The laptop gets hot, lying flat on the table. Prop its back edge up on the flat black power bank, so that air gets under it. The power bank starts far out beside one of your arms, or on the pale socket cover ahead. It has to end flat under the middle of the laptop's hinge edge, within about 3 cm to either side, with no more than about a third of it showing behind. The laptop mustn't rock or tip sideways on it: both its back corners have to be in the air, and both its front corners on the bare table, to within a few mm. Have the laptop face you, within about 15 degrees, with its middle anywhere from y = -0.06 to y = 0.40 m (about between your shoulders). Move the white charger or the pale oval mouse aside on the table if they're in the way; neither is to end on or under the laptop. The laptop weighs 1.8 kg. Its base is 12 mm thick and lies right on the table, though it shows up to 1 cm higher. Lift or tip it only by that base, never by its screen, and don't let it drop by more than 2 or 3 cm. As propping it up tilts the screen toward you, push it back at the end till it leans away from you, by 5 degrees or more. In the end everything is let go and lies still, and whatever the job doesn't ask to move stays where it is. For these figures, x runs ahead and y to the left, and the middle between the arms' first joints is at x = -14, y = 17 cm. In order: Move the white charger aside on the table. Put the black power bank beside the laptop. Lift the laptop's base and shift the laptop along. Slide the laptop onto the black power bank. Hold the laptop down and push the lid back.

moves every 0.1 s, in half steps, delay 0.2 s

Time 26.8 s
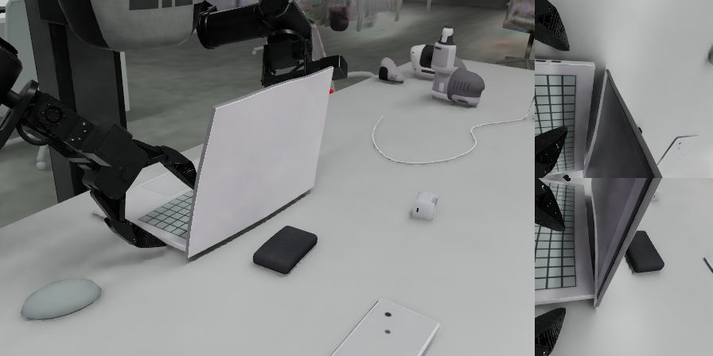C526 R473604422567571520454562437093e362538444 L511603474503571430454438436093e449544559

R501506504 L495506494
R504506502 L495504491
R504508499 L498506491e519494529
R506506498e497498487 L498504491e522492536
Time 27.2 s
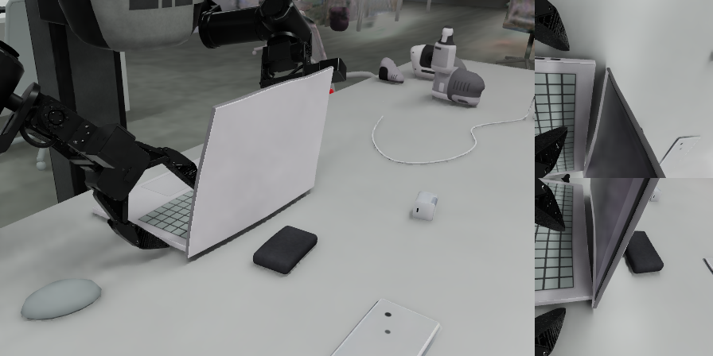C526 R473605423567571521454562437093e362537441 L510605473502572430454439436093e451544562

R504506499e496496485 L493512501
R501508502 L492510499
R501508504 L493508498
R501506502 L495506497e523490533
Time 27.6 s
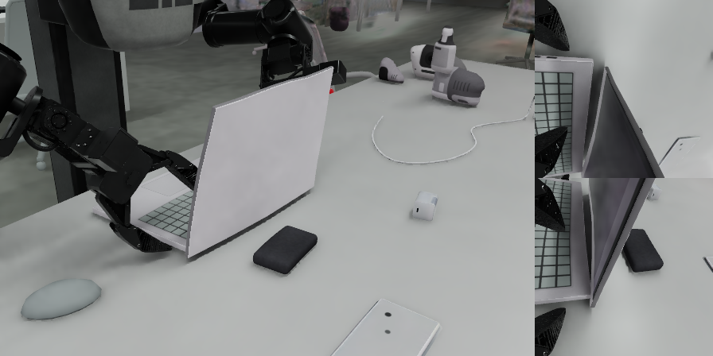C526 R474606423567571521454562437093e361537440 L510606472502571430454439436093e455543567

R501506502 L497506497e530488543
R500510500 L494514505
R500510500 L493512501
R500508500 L494508499
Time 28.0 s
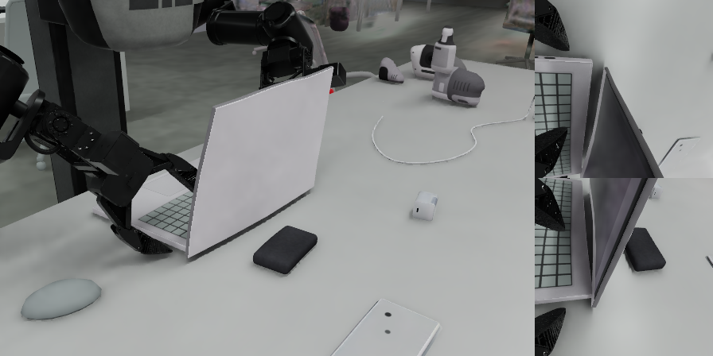C526 R474607423567571521454562437093e361537440 L510607472502571430454439436093e457541570

R500500500 L500500500
L500500500
hold
hold
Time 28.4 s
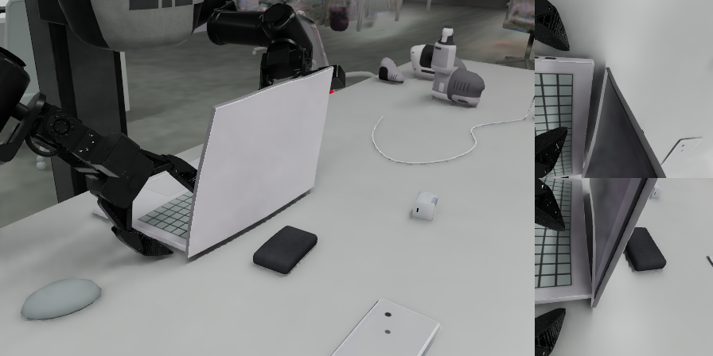C526 R474607423567571521454562437093e361537440 L510608472502571430454439436093e457541571

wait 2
R503498500 L496498498
R505496503 L493496498
R505496503 L492494496e509490521
R507496505 L493498495e516488526
